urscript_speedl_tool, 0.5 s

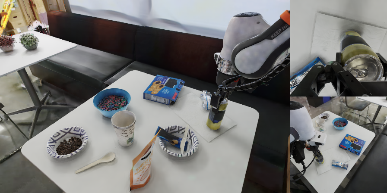R 289 470 546, 1 100 1, -71 1 -70, 59. Camera 584, -1 61 80, 100 1 0

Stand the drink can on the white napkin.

speedl(in_tool([0.001, 0.000, 0.001, 0.00, 0.00, 0.00]), a=5)
rq_move(202)
